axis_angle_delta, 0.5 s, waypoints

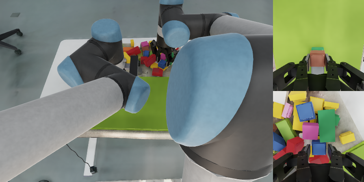R 651 -110 45, 0 1 -100, -58 -82 -1, 39. L 471 79 60, 0 0 -100, -100 4 0, 30. Camera 86 -6 625, 57 2 -82, 0 -100 -3

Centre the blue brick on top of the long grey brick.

right position: 0.0 0.0 -0.6; rotation: 0.00 0.33 -0.95 0.1; gripper: 3.9
left position: 0.0 0.1 -0.6; rotation: 0.52 0.72 -0.45 0.3; gripper: 0.0
